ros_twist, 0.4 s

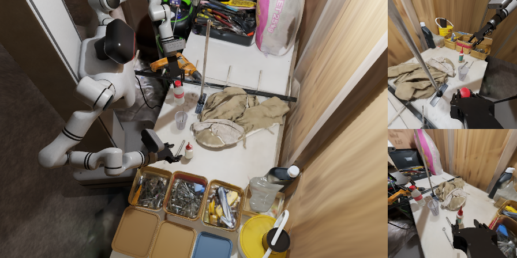R 240 -319 166, 61 38 -69, 53 -85 0, 55. L 268 28 161, 16 -65 -75, -97 -24 0, 30. Camera 286 -801 1327, 3 45 -89, 100 -7 0

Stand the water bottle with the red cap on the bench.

right_twist: {linear: {x: 0.000, y: 0.000, z: 0.000}, angular: {x: 0.00, y: 0.00, z: 0.00}}
right_gripper: {position: 0.056}
left_twist: {linear: {x: 0.000, y: 0.000, z: 0.000}, angular: {x: 0.00, y: 0.00, z: 0.00}}
left_gripper: {position: 0.052}
